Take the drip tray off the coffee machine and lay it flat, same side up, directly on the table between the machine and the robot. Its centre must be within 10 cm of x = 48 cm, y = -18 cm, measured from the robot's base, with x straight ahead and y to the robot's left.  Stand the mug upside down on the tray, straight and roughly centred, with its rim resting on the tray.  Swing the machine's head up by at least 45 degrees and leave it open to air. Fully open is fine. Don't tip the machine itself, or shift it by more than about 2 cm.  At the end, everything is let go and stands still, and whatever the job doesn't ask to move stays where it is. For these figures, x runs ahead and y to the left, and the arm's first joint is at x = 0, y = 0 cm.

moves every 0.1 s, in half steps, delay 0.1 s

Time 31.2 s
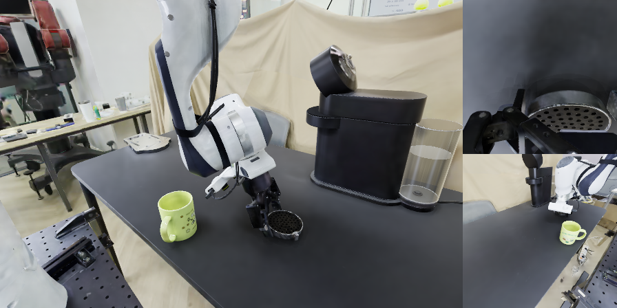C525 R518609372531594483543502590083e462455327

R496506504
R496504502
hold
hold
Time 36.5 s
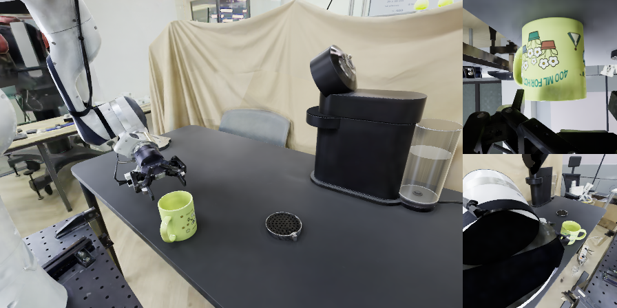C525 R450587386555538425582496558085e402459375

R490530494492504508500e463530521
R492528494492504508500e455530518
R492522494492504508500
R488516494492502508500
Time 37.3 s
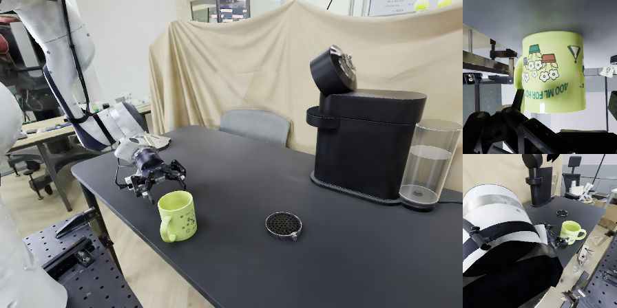C525 R450590386554538425582496557085e396462377

R494510492494504508500
R496506494494502504500
R498502496
hold
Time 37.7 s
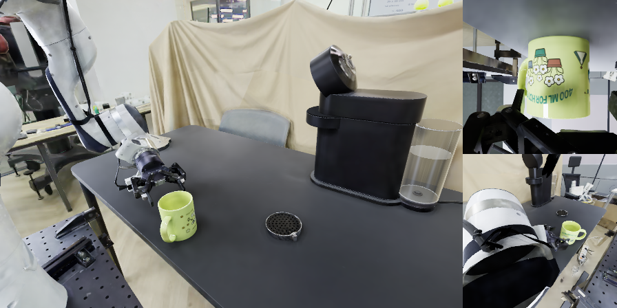C525 R449591385552538424582500557085e396463378

R498494498
R498492500
R498492498
R498494498
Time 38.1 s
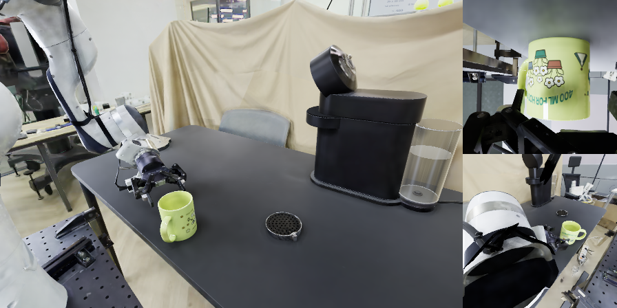C525 R449592385552537423583501556085e396464378

R498496498
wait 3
R507504486
R513508474
R517510469
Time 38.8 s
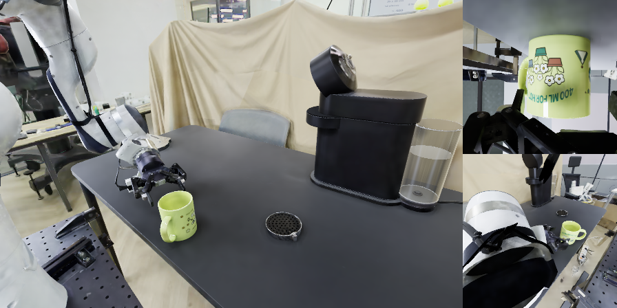C525 R450591385552537423583501556085e396464378

R521512463e474496495
R523512465e464498495
R521514471
R515514477504496502500
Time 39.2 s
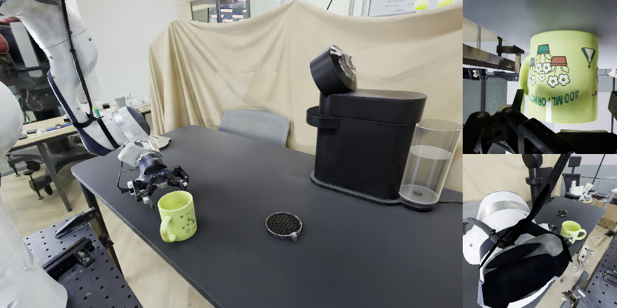C525 R452591381551536421584501555085e395464378

R513514478504496502500
R515514479504496502500e456504494
R519512479506496502500e450504494
R517510481504496500500
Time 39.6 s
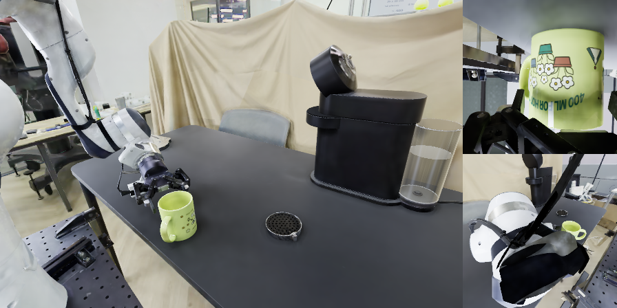C525 R454592378550536421584502554085e391464377

R513510486504494500500
R508510490504494500500
R510510494504496500500
R510510496
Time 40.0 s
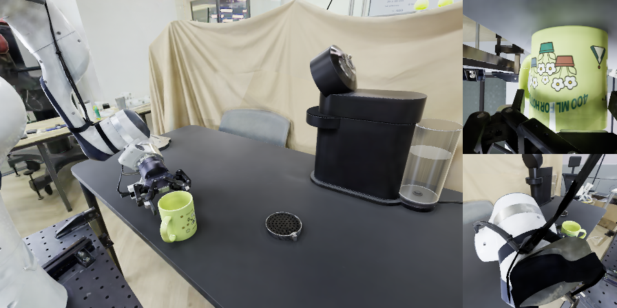C525 R454592377551536422583501555085e388465377

R510510496
R508510496
R506508496
R502504496
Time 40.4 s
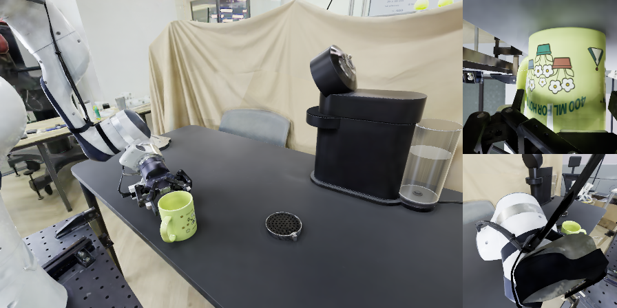C525 R455593376552537423583500556085e387465377

hold
hold
hold
hold
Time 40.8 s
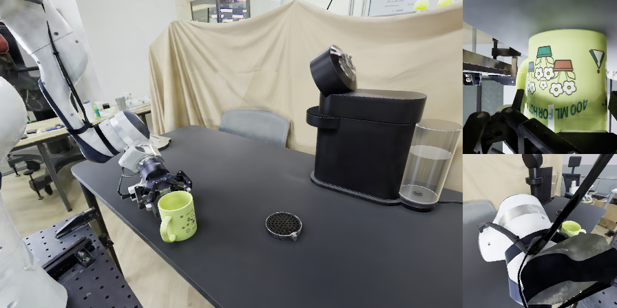C525 R455593376552537423583500556085e386465377

hold
R500500500500500502460
R500500500500500502460
R500500500500500500460
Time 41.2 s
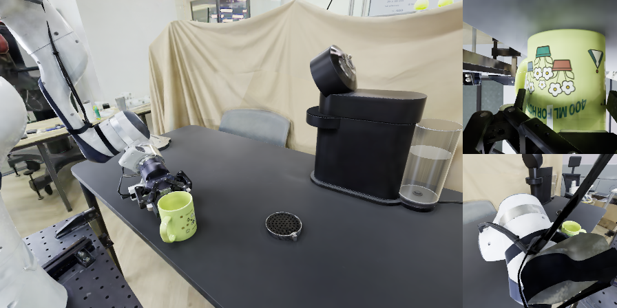C525 R455593376552537423583500556081e386465377

R500500500500500500460
R500500500500500500460
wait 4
R500488500
R500476500
R500454500
R500430500e479456463
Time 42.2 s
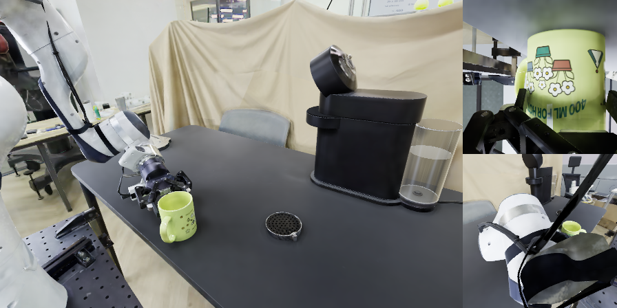C525 R455593376552537423583500556081e386464376

R500408498e476442449
R496392496
R488412492
R486436489
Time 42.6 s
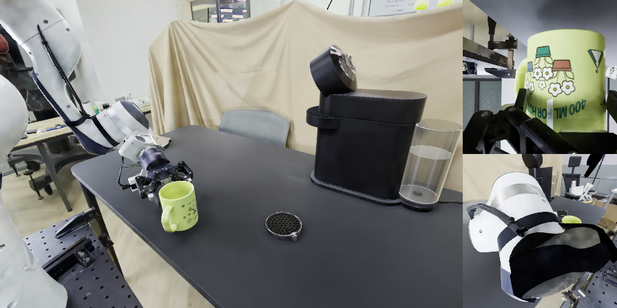C525 R457585377553538424582500557081e384460373

R490456488
R494466488
R498470490
R498470492
